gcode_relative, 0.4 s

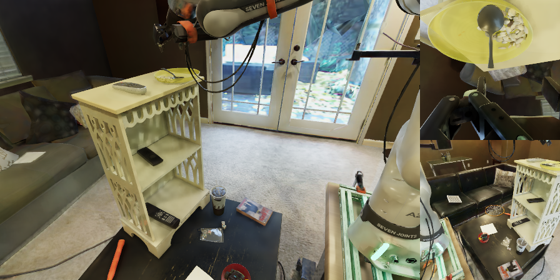R 728 -81 867, 62 -38 -69, 53 85 0, 64. Camera 263 556 964, 39 -76 -52, -90 -44 -3

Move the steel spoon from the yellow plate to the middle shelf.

G91 G1 X38.3 Y-40.2 Z-49.6 A-1.2 B-2.0 C1.2 S31.5
